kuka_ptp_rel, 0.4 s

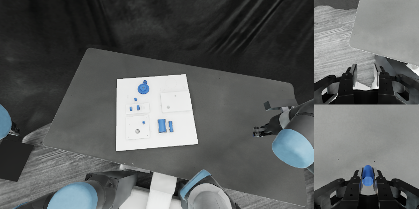R joints -219 -104 136 -121 -90 -54, 340 -351 140, -1 1 -100, 26 -97 -1, 15. L joints -149 -121 125 -95 -90 16, 164 506 268, 0 0 -100, 26 -96 0, 29. Camera 143 26 758, 37 7 -93, 18 -98 0

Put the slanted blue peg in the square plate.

R: PTP_REL {A1 0.68, A2 0.36, A3 -0.12, A4 -0.26, A5 0.03, A6 0.69}
R: GRIP(0.0)
L: GRIP(29.0)
